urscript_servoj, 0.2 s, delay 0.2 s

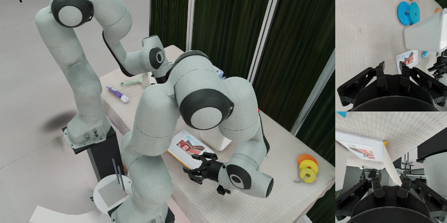R joints -12 11 -17 -155 40 100 -42, 221 -215 103, -31 86 -40, -93 -37 -7, 60. L joints -3 -10 -15 -162 -66 148 -4, 346 91 115, 6 -49 -87, -1 -87 49, 46. Camera -205 -661 1092, 38 55 -74, 83 -56 1
servoj([-0.2011, 0.1974, -0.2977, -2.6984, 0.6967, 1.7522, -0.7368]) # right
rq_move(75) # right
servoj([-0.0496, -0.1688, -0.2661, -2.8310, -1.1606, 2.5895, -0.0697]) # left
rq_move(116) # left

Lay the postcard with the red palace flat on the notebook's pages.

servoj([-0.1951, 0.1575, -0.3081, -2.7092, 0.7317, 1.7735, -0.5847]) # right
rq_move(76) # right
servoj([0.0471, -0.2271, -0.2220, -2.8445, -0.8795, 2.5383, -0.1184]) # left
rq_move(80) # left
